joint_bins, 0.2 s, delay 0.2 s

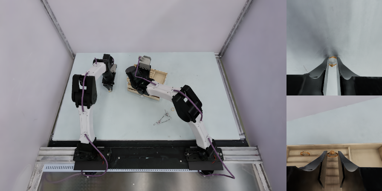R joints 48 127 98 1 66 27, 476 -3 163, 92 -36 -19, -36 -93 0, 20. L joints -7 130 102 -52 0 0, 438 250 18, 17 -2 -98, -13 -99 0, 13. Camera -181 14 952, 51 1 -86, 0 -100 -1

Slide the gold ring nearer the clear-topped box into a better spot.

128 128 128 128 128 128 30 127 125 131 125 132 166 37
